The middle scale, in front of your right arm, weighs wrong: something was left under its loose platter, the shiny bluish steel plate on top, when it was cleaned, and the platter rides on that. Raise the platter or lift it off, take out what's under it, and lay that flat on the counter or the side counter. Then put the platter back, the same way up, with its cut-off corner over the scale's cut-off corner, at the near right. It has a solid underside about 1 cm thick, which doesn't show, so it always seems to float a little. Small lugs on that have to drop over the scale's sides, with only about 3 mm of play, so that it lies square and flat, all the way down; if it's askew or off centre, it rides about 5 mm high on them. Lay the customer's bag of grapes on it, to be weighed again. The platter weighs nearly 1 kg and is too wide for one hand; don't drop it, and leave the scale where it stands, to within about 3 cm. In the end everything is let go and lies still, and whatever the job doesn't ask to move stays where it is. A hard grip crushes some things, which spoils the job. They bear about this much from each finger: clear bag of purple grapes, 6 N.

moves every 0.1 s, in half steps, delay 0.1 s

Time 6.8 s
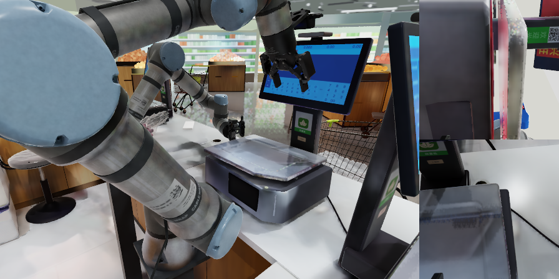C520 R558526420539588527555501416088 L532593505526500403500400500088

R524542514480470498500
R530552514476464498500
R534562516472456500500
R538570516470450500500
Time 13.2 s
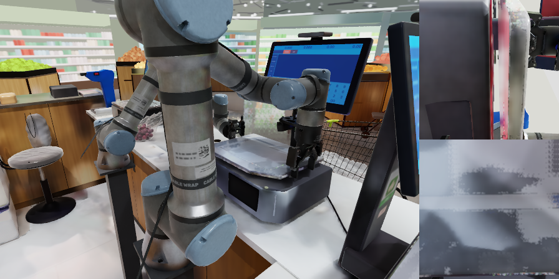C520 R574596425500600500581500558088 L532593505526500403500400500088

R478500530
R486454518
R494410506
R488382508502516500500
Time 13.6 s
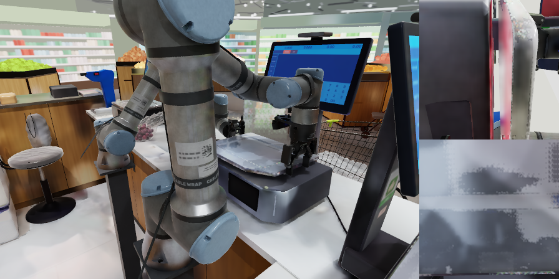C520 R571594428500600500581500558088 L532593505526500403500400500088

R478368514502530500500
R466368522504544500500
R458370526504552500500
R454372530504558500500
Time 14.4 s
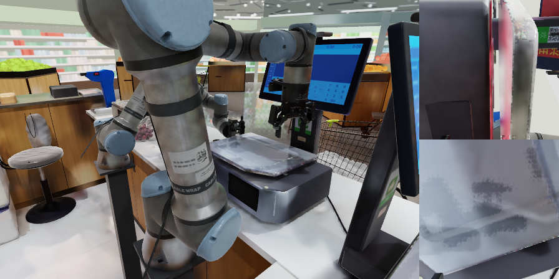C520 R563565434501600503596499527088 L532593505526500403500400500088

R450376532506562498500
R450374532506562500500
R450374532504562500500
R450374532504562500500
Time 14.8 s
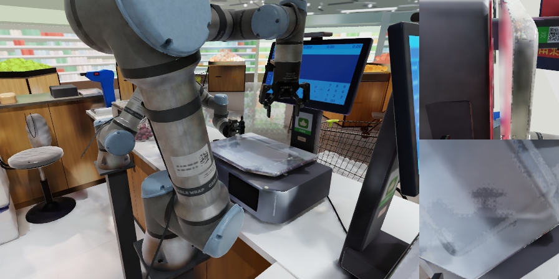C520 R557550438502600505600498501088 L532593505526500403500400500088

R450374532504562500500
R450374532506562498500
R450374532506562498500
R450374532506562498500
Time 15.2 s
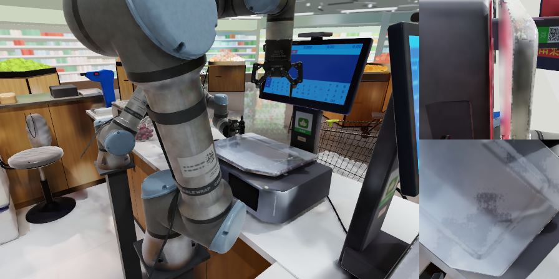C520 R552537441503600506598498478088 L532593505526500403500400500088

R450376532506562498500
R450376532506562498500
R452376532504562500500
R452376532504562500500
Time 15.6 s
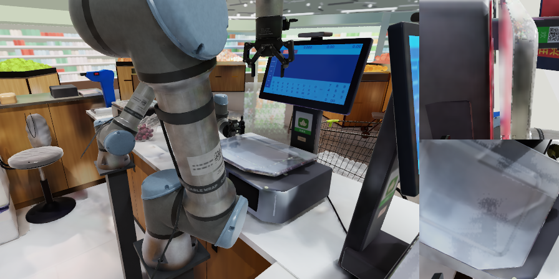C520 R545520446506600507587498451088 L532593505526500403500400500088

R452376532504562500500
R452376532504562500500
R450376532506562498500
R462406524504548498500
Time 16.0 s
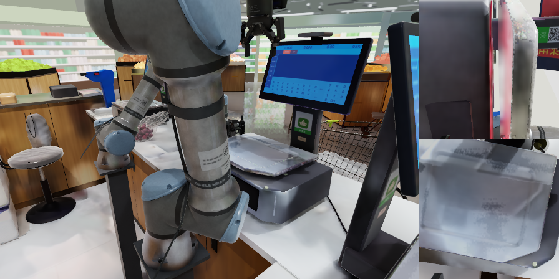C520 R539505450508599507571499430088 L532593505526500403500400500088

R474436516502532498500
R486464508502518500500
R494482504500508500500
R498492502
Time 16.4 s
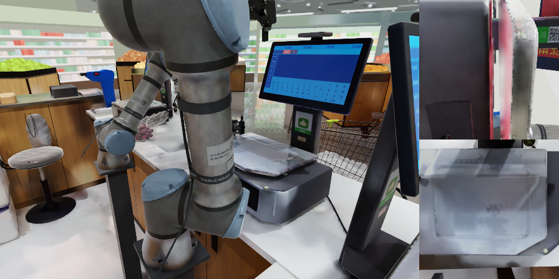C520 R535496452510599507559500419088 L532593505526500403500400500088

R500496502
hold
hold
hold
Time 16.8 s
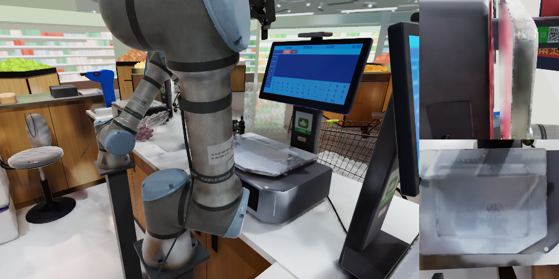C520 R535495452510599507558500419088 L532593505526500403500400500088

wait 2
L512500506500504500500
L522500510500506500500
L532498514500510500500
L538498518500514500500
L540498518500514500500
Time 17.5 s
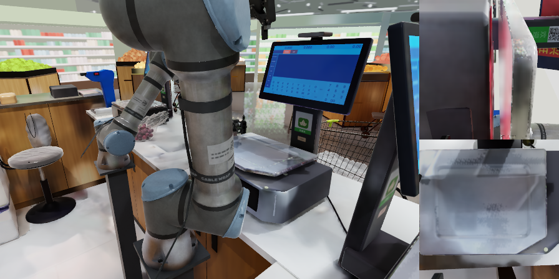C520 R535495452510599507559500419088 L534593507524500403500400500088

L542498520500516500500
L542498520500516500500
L542498520500516500500
L542500520502516500500
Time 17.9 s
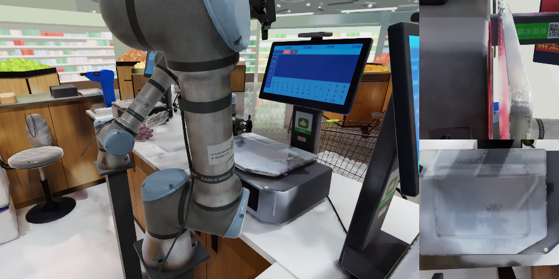C520 R535495452510599507559500419088 L539593509518500402500400500088

L542500520502516500500
L532500516500512500460
L522500510500508500460
L512500506500504500460
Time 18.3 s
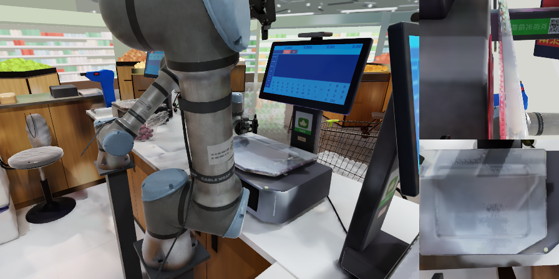C520 R535495452510599507559500419088 L544593511511500401500400500088

L506500502
L504500500500500498460
L502500500500500500460
L500500500500500500460
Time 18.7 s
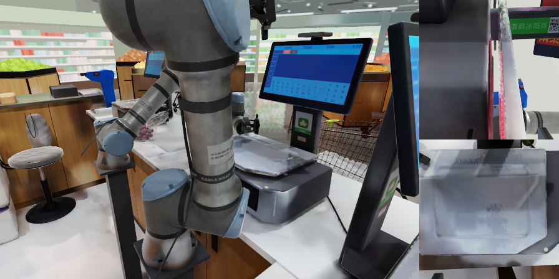C520 R535495452510599507559500419088 L545593512510500401500400500049

L500500500500500500460
L500500500500500500460
L500500500500500500466
L500500500500500500476
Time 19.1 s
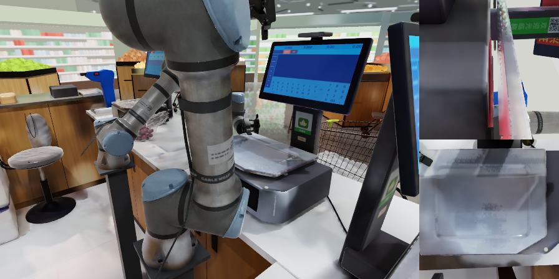C520 R535495452510599507558500419088 L545593512510500401500400500024

L500500500500500500476
L500500500500500500476
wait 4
L498480502496500500490
L496460506492500498490
L492462512492500498490
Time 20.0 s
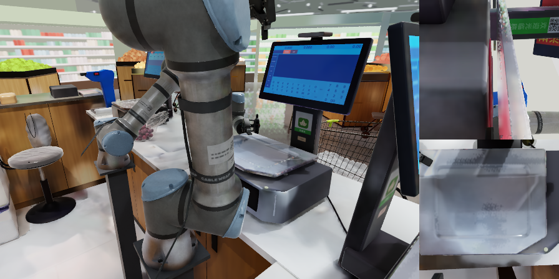C520 R535495452510599507558500419088 L545592512510500401500400500024

L488470516494500500490
L486480520
L486490520
L486494520
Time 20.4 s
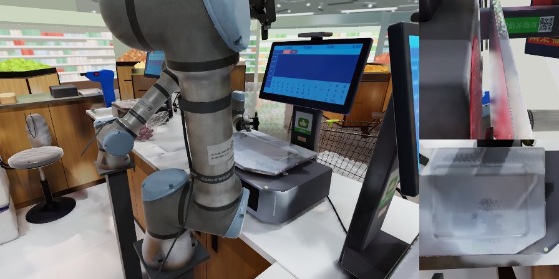C520 R535495452510599507558500419088 L544589513510497401500400503024

L486494518
L488494516
L488496514
L490496514
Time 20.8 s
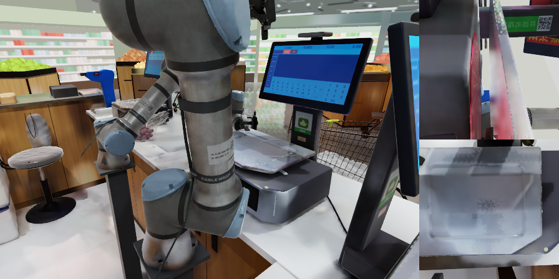C520 R535495452510599507558500419088 L543588516510497401500400503024

L490496512
L492496512
L492496510
L492496508
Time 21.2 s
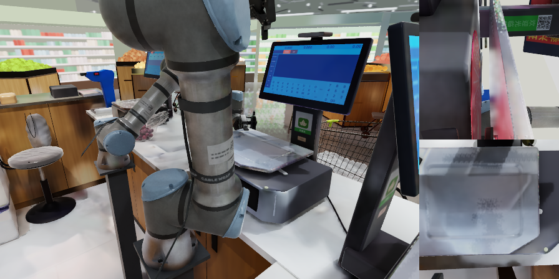C520 R535495452510599507558500419088 L542589517510497401500400503024

L494496508
L494496508
L494496508
L494496508
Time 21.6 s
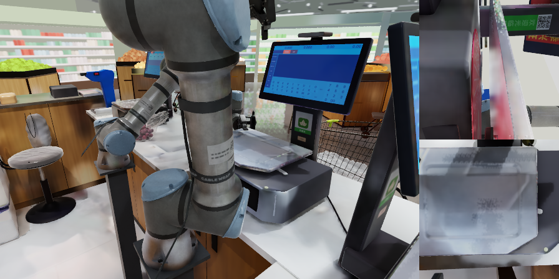C520 R535495452510599507559500419088 L541589518510497401500400503024

L492496508
L492496508
L492496508
L494496508
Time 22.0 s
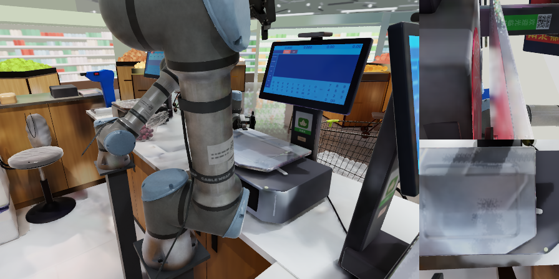C520 R535495452510599507559500419088 L541589519510497401500400503024

L494496508
L496496506
L496494504
L498494502
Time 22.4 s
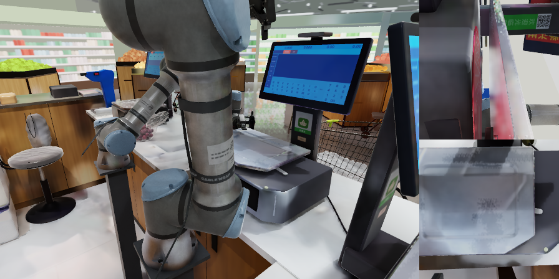C520 R535495452510599507559500419088 L540589519510497401500400503024

L498494502
L498496502
hold
hold
hold
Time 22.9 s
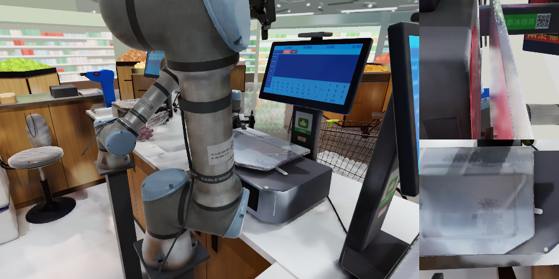C520 R535495452510599507559500419088 L540588520510497401500400503024

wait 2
L494478500498500498490
L486456502
L480436502496500498490
L476422504494500498490
L480436504
L486456502
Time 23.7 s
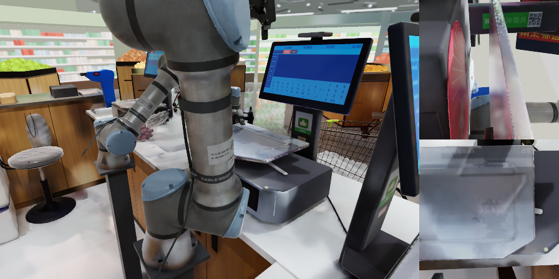C520 R535495452510599507559500419088 L538583520510495401499400504024

L492474502
L496488500
L498494500
hold
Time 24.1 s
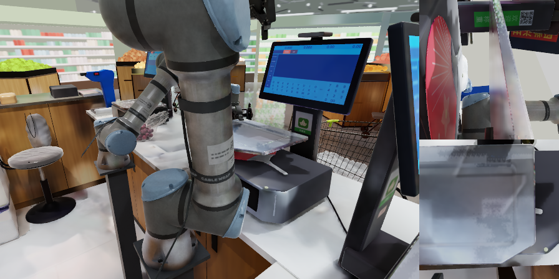C520 R535495452510599507559500419088 L536577520510494401499400506024

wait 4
L496490506502502500490
L482462526508504498490
L460418554518506494490
L429370583530510490490
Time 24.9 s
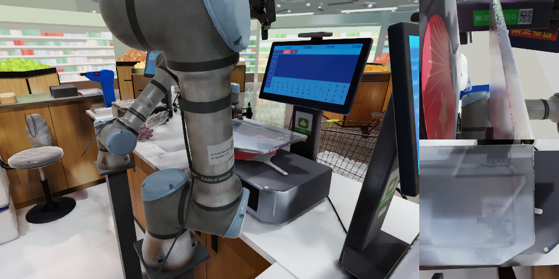C520 R535495452510599507559500419088 L535575521509495401499400505024

L393324613546512490490
L355290633562512491490
L377330607554508494490
L349320615568504499490
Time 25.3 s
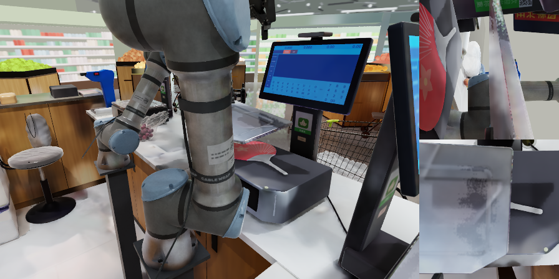C520 R535495452510599507559500419088 L524556533505511401494401489024

L319312616582498505490
L349350593568496505490
L315334598584488511490
L289324594598476517490
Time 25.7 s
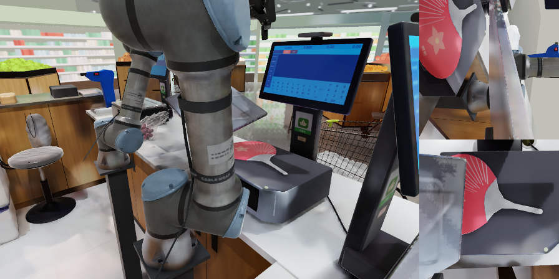C520 R535495452510599507559500419088 L505535547503539408494408461024

L327360574582478515490
L299346570596464521490
L281338560604452525490
L324370544584458521490
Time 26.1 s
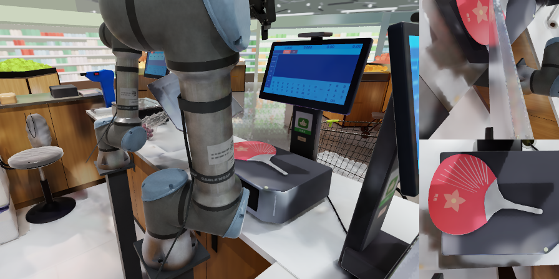C520 R535495452510599507559500419088 L482516557507570429505429430024

L306358534592446523490
L300356516594438523490
L292350502596430523490
L336382497576444517490
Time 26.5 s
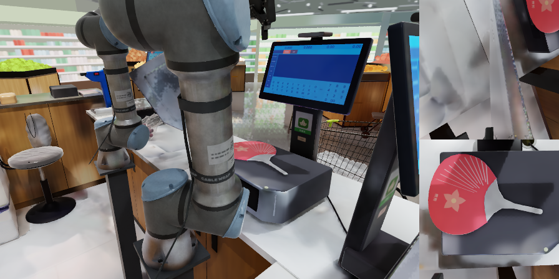C520 R535495452510599507559500419088 L458499561511592463527462412024

L350390485570444513490
L376406479558452511490
L402426479546460506490
L434448485532472504490
